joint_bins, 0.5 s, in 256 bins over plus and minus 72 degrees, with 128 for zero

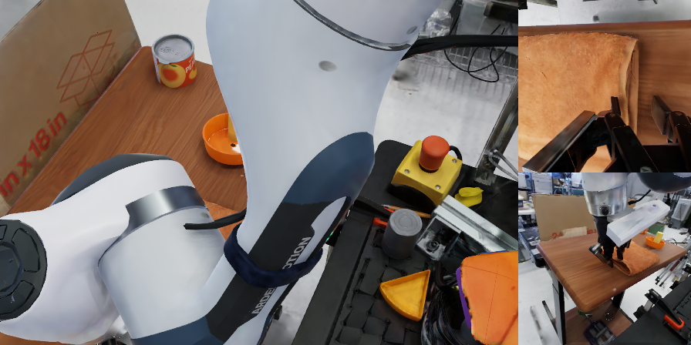R joints 15 27 11 -124 -37 135 52, 485 169 27, 2 -37 -93, -3 93 -37, 38. Camera 233 408 735, 26 -54 -80, -90 -43 0

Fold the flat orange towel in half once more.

128 129 128 128 127 129 128 0
